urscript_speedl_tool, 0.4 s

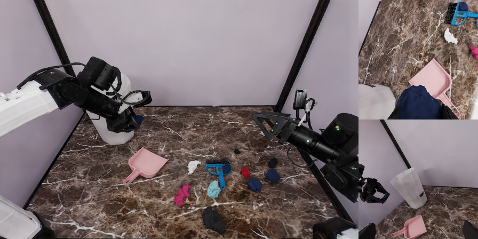R 233 347 417, -72 -9 69, 58 47 67, 95. L -153 401 458, 46 80 39, 34 25 -91, 41. Camera 676, -1 65 76, 100 1 0

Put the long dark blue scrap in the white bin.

speedl(in_tool([0.000, 0.000, 0.000, 0.00, 0.00, 0.00]), a=5) # right
rq_move(0) # right
speedl(in_tool([0.046, -0.253, -0.122, 0.59, 0.31, -0.97]), a=5) # left
rq_move(161) # left
